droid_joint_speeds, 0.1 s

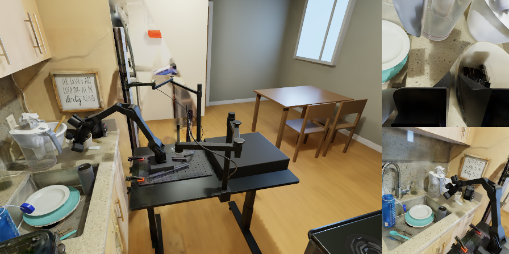R joints -14 117 88 -20 7 -23, 519 -149 264, 60 -27 -75, 0 -94 34, 6. Camera 62 1079 936, -21 -87 -45, -97 23 0

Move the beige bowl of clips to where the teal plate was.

[0.35, -0.18, -0.38, 0.18, 0.13, 0.12, 1.00]
